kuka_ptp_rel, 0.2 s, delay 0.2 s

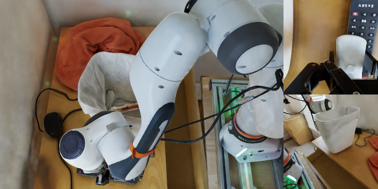R joints -5 21 25 -129 -21 135 37, 459 149 39, -16 -15 -98, 3 99 -16, 54. Camera 332 433 1022, 4 -51 -86, -100 -7 0

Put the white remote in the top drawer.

PTP_REL {A1 -0.26, A2 -5.63, A3 0.87, A4 1.48, A5 4.15, A6 -5.71, A7 -1.75}
GRIP(13.5)
